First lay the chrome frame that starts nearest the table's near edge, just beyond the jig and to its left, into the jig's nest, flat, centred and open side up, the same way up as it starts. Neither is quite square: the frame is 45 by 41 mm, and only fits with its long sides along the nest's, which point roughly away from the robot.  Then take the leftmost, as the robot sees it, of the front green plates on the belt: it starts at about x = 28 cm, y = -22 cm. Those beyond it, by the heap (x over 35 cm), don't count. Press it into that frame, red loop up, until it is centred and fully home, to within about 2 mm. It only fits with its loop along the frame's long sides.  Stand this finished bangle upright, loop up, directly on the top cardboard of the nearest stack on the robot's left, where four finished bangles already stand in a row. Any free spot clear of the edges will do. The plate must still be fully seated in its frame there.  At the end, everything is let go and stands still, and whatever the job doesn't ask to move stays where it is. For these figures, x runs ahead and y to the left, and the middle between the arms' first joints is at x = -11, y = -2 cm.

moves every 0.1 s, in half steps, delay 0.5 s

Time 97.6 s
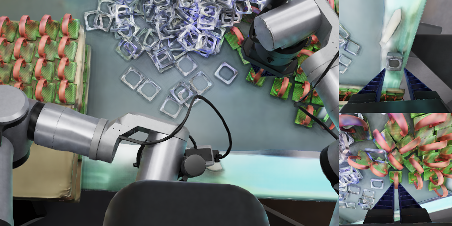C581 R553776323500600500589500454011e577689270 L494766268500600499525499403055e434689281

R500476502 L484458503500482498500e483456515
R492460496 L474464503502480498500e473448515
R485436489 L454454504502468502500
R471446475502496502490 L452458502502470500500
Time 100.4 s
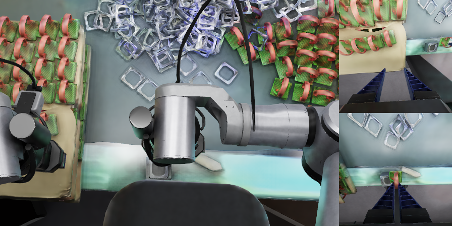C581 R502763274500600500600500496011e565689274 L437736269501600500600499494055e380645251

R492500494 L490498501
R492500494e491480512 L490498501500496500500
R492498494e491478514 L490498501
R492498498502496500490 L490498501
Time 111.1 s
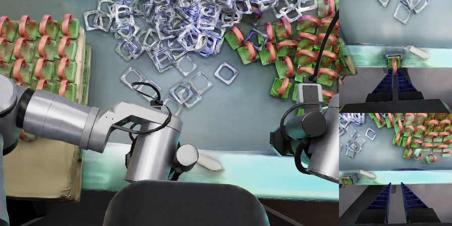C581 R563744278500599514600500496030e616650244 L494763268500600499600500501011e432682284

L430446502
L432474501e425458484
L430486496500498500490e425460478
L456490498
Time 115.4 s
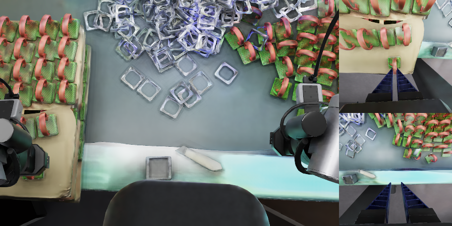C581 R563744278500599514600500496030e616650244 L431744267501600500600499504011e378644246

hold
L500500500500500500523
L500500500500500500523
L500500500500500500517
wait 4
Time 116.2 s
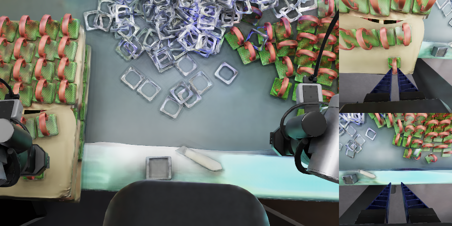C581 R563744278500599514600500496030e616650244 L431744267501600500600499505031e378644246

L500480500
L500460500
L501442510
L501432514
L501458512
L500488508
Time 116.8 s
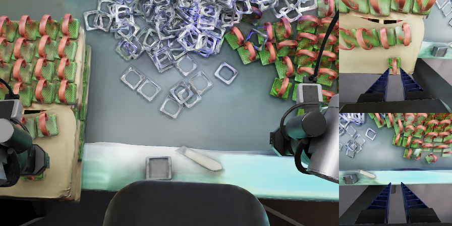C581 R563744278500599514600500496030e616650244 L431743267501600499600499505033e378642245

hold
hold
hold
hold
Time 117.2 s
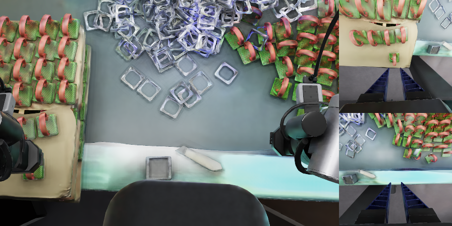C581 R563744278500599514600500496030e616650244 L431732268501600500600499505033e378637242

hold
hold
hold
hold
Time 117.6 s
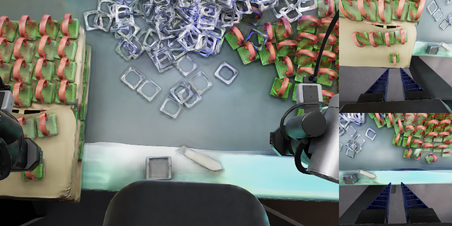C581 R563744278500599514600500496030e616650244 L430732268501600500600499505033e378637242

hold
hold
hold
hold
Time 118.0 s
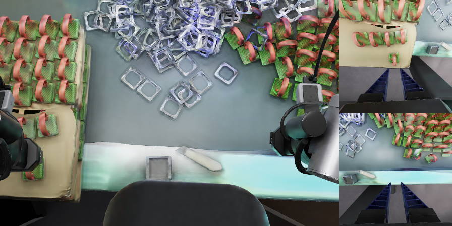C581 R563744278500599514600500496030e616650244 L431732268501600500600499505033e378637242

done
